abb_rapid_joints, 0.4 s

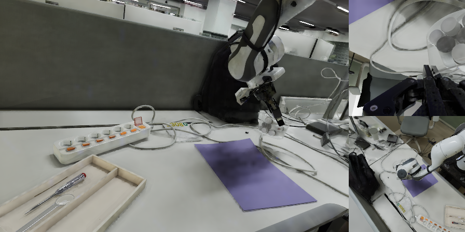R joints -3 44 -26 -96 -24 120 121, 500 -397 141, -45 -49 -74, 75 -66 -1, 6. Camera 75 327 366, 80 -49 -36, -45 -87 18
MoveAbsJ [-3.2,43.7,-26.3,-95.8,-24.4,120.5,121.2], vmax, fine, tool0;
g_MoveTo 6.5;

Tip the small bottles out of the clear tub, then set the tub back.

MoveAbsJ [1.6,30.9,-21.5,-105.8,-13.7,110.7,123.9], vmax, fine, tool0;
g_MoveTo 0.4;
